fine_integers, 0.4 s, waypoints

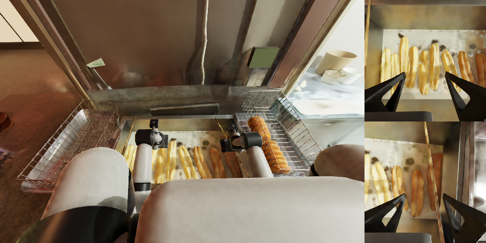R 445 -197 225, 46 -1 -89, 5 -100 4, 84. L 463 206 250, 50 0 -87, 0 -100 0, 89. Base. Camera 63 63 841, 68 0 -73, -1 -100 -2
44477,-19689,22454,30221,867,7400,8419,46270,20640,24959,-30311,44,-8125,8897,0,0,0

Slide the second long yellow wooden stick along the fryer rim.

46449,-21718,20954,29522,2730,7470,6816,46278,20648,24931,-30227,132,-8171,8897,-51,8,0
